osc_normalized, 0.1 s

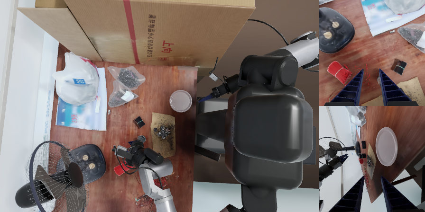R 116 -148 86, 84 41 -35, -31 -15 -94, 40. L 487 119 159, 56 -19 -80, -31 -95 0, 38. Camera 340 -24 1163, 0 -7 -100, -100 -7 0

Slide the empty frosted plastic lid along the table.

done
